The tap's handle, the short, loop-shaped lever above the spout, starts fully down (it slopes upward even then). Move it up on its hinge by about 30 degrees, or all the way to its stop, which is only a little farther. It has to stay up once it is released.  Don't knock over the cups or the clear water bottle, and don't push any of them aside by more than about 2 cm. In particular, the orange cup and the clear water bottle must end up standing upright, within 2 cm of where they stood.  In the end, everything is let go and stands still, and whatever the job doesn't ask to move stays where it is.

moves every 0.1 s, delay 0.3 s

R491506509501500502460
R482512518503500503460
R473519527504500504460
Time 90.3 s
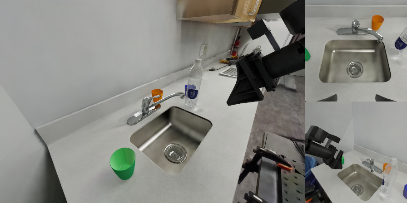C530 R557545321447566553570498572072

R469527531503500504470
R468531532503500504492
R476524524503500503500
R476520525504500504500
R475520526504500505500
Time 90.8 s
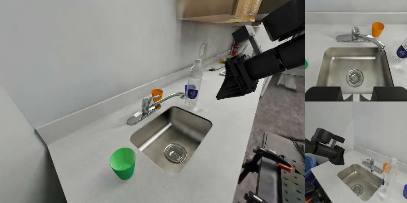C530 R549549329444561556570498572009

R471524531504501505500
R478524524503501503500
R478524524503500503500
R476521526504500505500
R472524530504500505500
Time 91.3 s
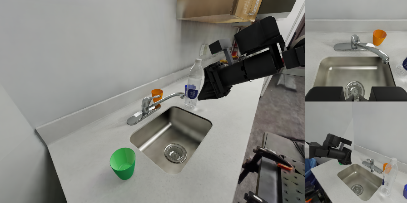C530 R539556339441555559570498571009

R478522524503500504500
R476518525504500504500
R473511528506500506500
R468512534506500508500
R475512527505500506500
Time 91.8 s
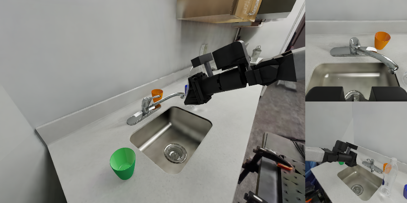C530 R531564347439551561570499571009

R478514524504500505500
R479512522504500505500
R478510523504500505500
R481511520503500504500
R486511515502500503500
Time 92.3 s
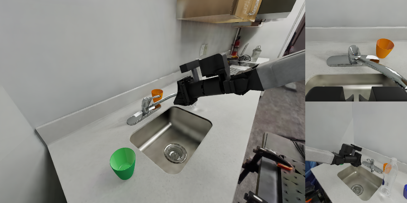C530 R521569357437543564571499571009

R488511513
R490510511
R491511510501500502500
R493512509
R494514508
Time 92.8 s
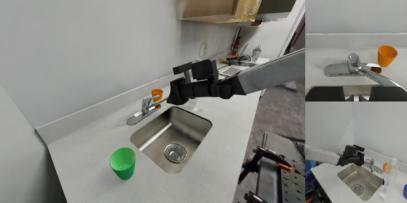C530 R515570363435538566571499571009

R494514508
R494513507500500500500
R496511506
R498511504
R499511503
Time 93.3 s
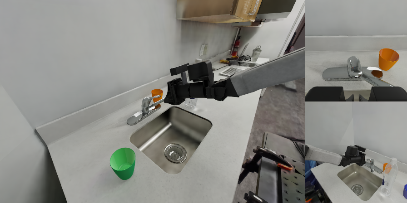C530 R513572365434535567571499571009

R500511503
R500511502
R500512502
R500511502
R501508501
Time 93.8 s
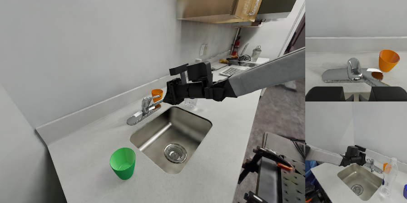C530 R512572366434534567571499571009

hold
hold
R499498500
R499498499
R499498499
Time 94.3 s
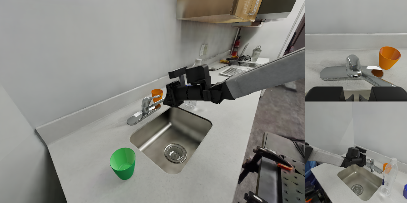C530 R513575366435536567571499570009

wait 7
R492499506
R484499513500499501500
R478498520
R478504520497499498500
R480507517496499496500
R481505516495499496500
R483502514496499496500
R484501513496499496500
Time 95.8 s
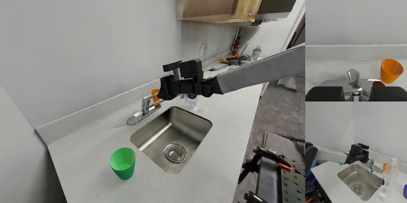C530 R504569375433531567570499571009

R486502510496498496500
R488502509496499496500
R491503506496499496500
R493503504497499497500
R496505502497499498500
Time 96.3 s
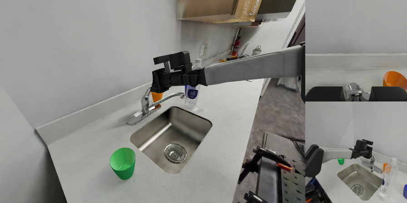C530 R496564381433532567570499571009

R496504503
R496504503
R495504502
R495504502
R495504502
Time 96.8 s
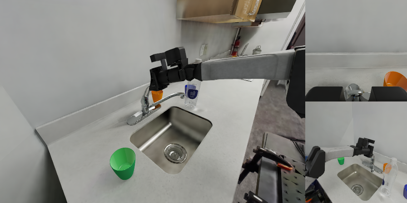C530 R496564382434537565570500572009

R496504503
R496504503
R506504493
R516504484
R526501474501500500540
R530486472502500501540
R524468477505500504540
R519458484507500506531
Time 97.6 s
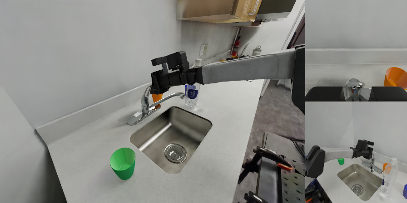C530 R500572378434542563569500572021

R515462487506500505518
R514474488503500503506
R513486488
R511494489
R513492488
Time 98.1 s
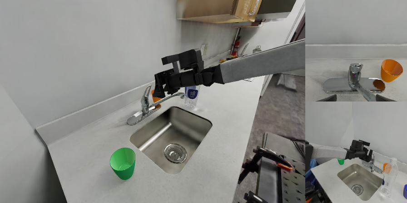C530 R507562371432535565569500572074

R515485486
R514484488
R511485490
R508493492
R508501493
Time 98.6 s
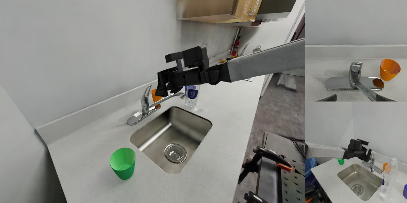C530 R509559368432535565569500572074

R508504493498500497500
R508504493498501497500
R507503493
R506500496
R504498499
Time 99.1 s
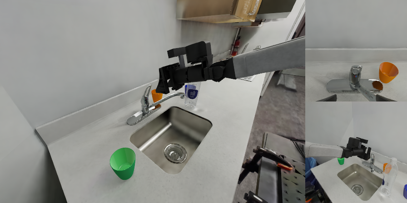C530 R510558368432535565569500572074

R502498500
hold
R501502501
R501502501
R501501501
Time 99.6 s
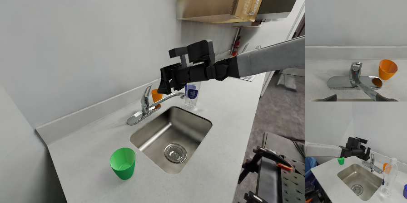C530 R511557366432536564569500572074

hold
hold
hold
hold
hold
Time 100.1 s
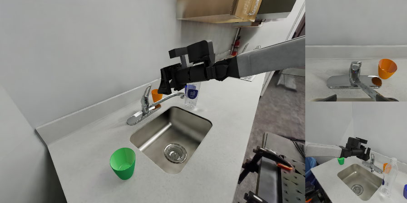C530 R511557367433536565569500572074

hold
hold
hold
hold
hold
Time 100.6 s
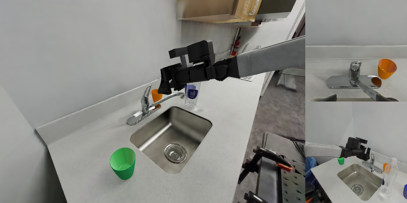C530 R511557367433536565569500572074

hold
hold
hold
hold
hold
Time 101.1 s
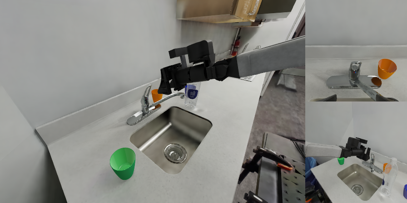C530 R511557367433536565569500572074

done
